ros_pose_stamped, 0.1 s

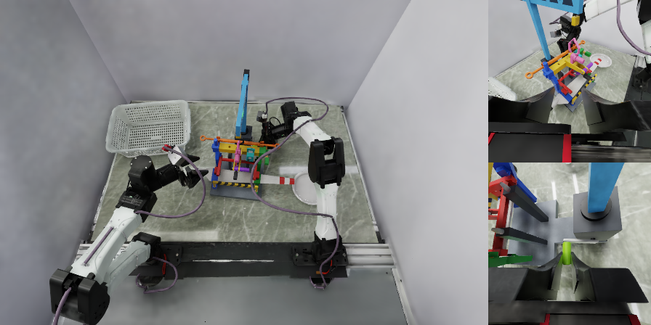R 449 -90 77, -2 86 -51, 97 -11 -23, 17. L 256 129 239, 57 -82 -11, -82 -57 1, 61. Camera -150 -2 952, 50 -2 -86, 0 -100 2
right_pose: {position: {x: 0.4489, y: -0.0897, z: 0.0766}, orientation: {x: -0.685, y: -0.534, z: -0.296, w: 0.397}}
right_gripper: {position: 0.0173}
left_pose: {position: {x: 0.2559, y: 0.1288, z: 0.2385}, orientation: {x: 0.661, y: -0.343, z: 0.591, w: 0.311}}
left_gripper: {position: 0.0609}

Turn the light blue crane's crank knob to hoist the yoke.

right_pose: {position: {x: 0.4384, y: -0.0965, z: 0.0398}, orientation: {x: -0.711, y: -0.499, z: -0.247, w: 0.430}}
right_gripper: {position: 0.0000}
left_pose: {position: {x: 0.2560, y: 0.1289, z: 0.2386}, orientation: {x: 0.661, y: -0.343, z: 0.591, w: 0.311}}
left_gripper: {position: 0.0599}
